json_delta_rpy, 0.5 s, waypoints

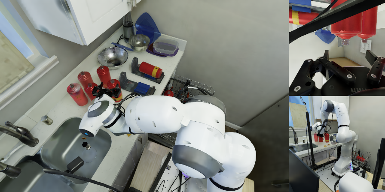R 675 -195 216, 33 -92 -22, 94 34 -1, 88. Camera 249 197 878, 25 -50 -83, -89 -45 0

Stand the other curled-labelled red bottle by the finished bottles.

{"arm": {"position": {"x": -35.8, "y": -157.5, "z": 44.5}, "rotation": {"roll": 16.7, "pitch": 30.3, "yaw": 3.1}}}
